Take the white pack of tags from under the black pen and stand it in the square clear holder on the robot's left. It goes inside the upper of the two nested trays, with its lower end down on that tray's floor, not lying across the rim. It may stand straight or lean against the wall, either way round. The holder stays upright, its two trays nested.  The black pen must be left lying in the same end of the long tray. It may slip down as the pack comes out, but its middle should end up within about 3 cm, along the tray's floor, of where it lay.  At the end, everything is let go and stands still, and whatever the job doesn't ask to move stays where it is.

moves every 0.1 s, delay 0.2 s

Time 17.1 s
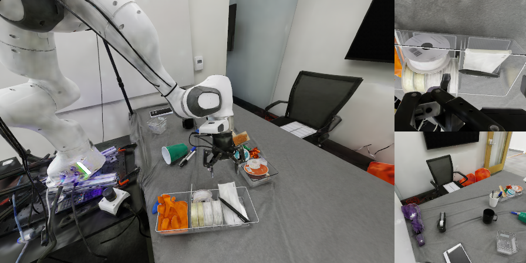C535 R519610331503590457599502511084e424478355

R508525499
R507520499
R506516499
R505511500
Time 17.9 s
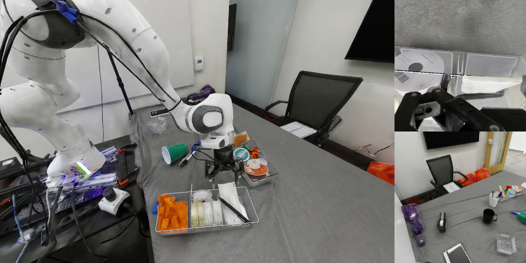C535 R520620329502590457599502511084e429484355

R503502502
R502502502
hold
hold
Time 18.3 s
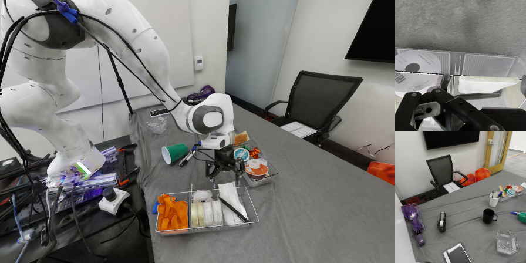C535 R521620330504590457599501511084e430484355

hold
hold
hold
R499499500500500500460
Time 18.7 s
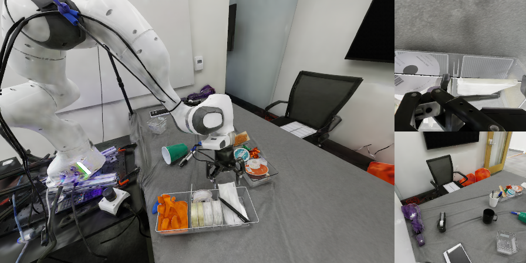C535 R522620330504591458599500511084e430484355

R498499500500500500460
R498499500500500500460
R498499500500500500460
R498499500500500500460
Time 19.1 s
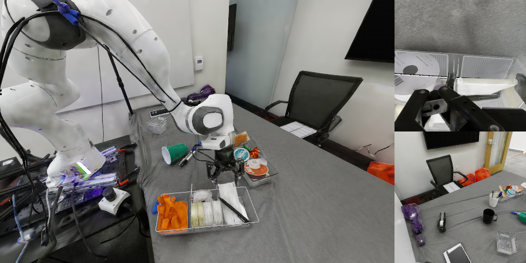C535 R522620330504591458599500511065e430484355

R498499500500500500460
R498499500500500500460
hold
hold
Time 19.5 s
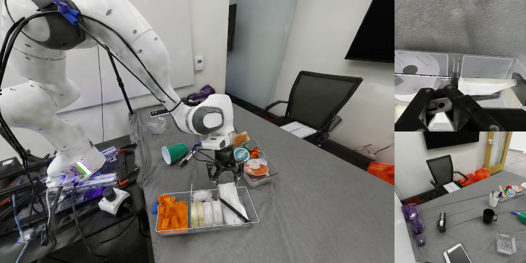C535 R522620330505591458599500511065e430484355

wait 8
R501496501
R502492502
R502488510
R501485518
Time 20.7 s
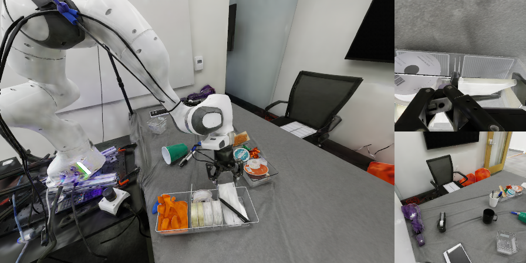C535 R521620330505591458599500511065e429483355

R499482526
R497480530501501501490
R495477534503502502490
R495473535505502502490
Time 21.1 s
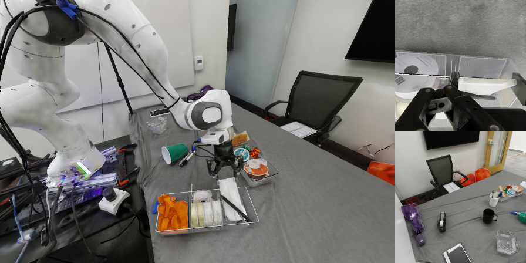C535 R522616337507591458599499513065e427481357

R494468537507502502490
R494463538508501503490
R492457540510499504490
R491452541511498504490
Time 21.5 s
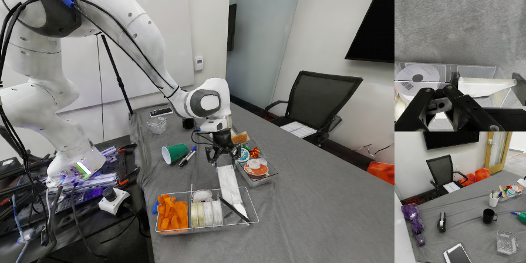C535 R522609347506593463599497510065e424476359

R483445540510495505490
R475440538509492505490
R463439538509488506490
R455439539508485507490
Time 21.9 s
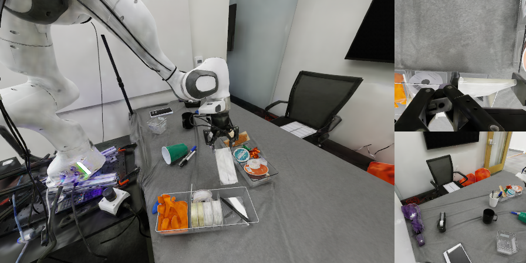C535 R519592361505596473599499514065e414467362

R445447543508483507490
R440454548508482507490
R434468553508481507490
R431479556507480507490
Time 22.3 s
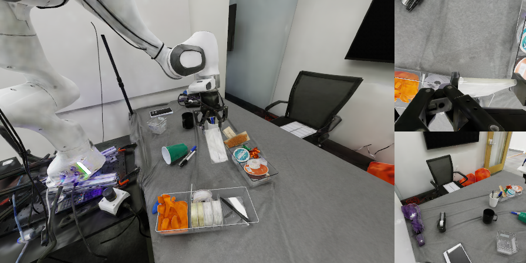C535 R505578376504598481596502529065e399458365

R429486558507480507490
R430490560507480507490
R432490561508480506490
R433489562508480506490
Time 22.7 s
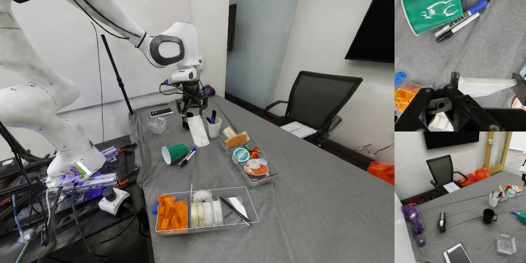C535 R487575392500599487589506545065e386453369

R434488562508480505490
R435488562508480505490
R435488562508480505490
R436488563508480505490
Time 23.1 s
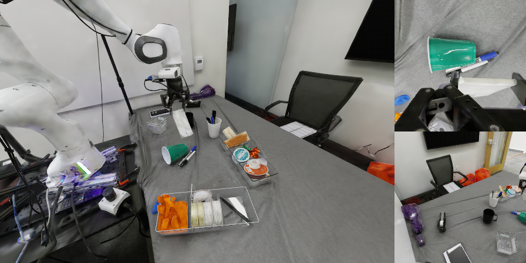C535 R464575413495600495578506563065e372451373

R437488563508481505490
R438489563508481505490
R439490563508482505490
R440491563508482505490
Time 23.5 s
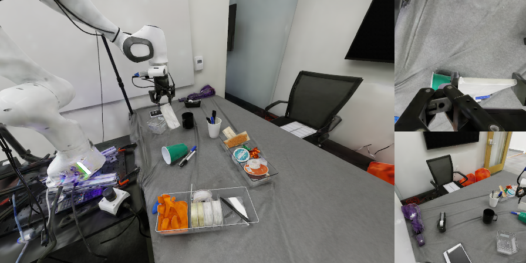C535 R447574429492600500567505574065e363450374

R442492562507483505490
R443493562507483505490
R446494559507485505490
R450494558507486505490
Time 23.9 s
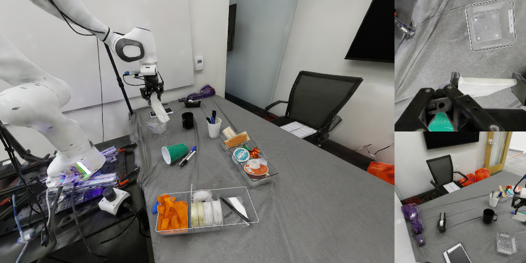C535 R426575447487599504553503585065e358451374

R461494550506488505490
R470494545506490504490
R484493535506493504490
R493494528505495503490
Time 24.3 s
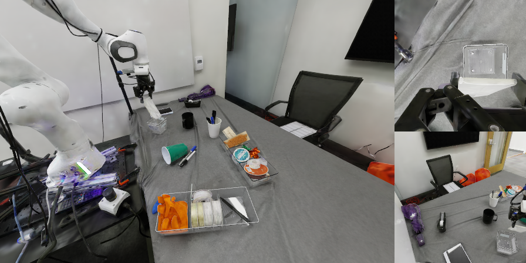C535 R415575456484599505545503589065e356451374

R499494524505497503490
R500494522505497503490
R500493522504497503490
R500493521504497503490
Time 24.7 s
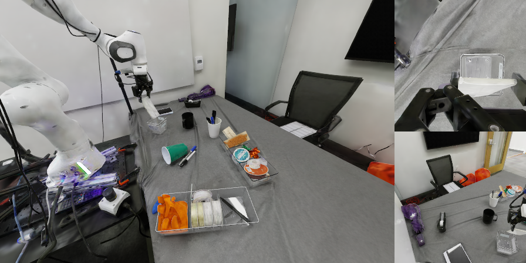C535 R413575458484599506544502590065e357451375

R500494518503498503490
R500496512502499502490
R500498505
hold
